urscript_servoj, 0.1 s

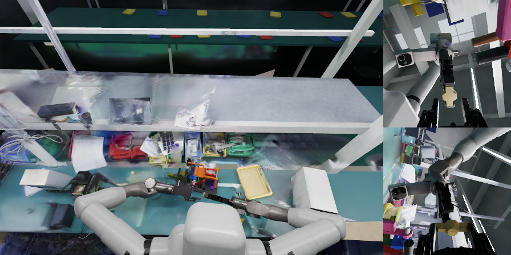R joints 71 70 -121 -120 -57 1 -45, 267 -20 245, 21 97 14, -27 -8 96, 52. L joints -83 59 121 -105 118 47 39, 274 18 245, -16 -99 4, 95 -15 26, 37. Camera -52 57 1192, 63 0 -77, 2 -100 1
servoj([1.2363, 1.2151, -2.1082, -2.0933, -0.9965, 0.0103, -0.7871]) # right
rq_move(68) # right
servoj([-1.4422, 1.0248, 2.1070, -1.8284, 2.0651, 0.8264, 0.6808]) # left
rq_move(120) # left

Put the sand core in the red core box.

rq_move(92) # right
servoj([-1.4155, 0.9954, 2.0709, -1.8511, 2.0979, 0.7909, 0.6290]) # left
rq_move(134) # left
